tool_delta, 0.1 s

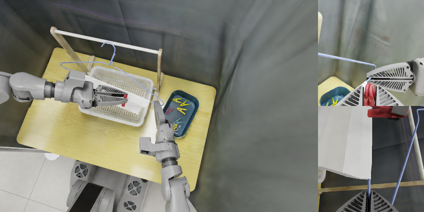R -8 880 209, -18 32 93, 16 -92 35, 3. L -133 819 220, 93 36 -1, 13 -38 -92, 17. Camera 1247, 0 97 22, 100 0 0

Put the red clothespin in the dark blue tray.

R500500500500500500497 L473516502504500503486
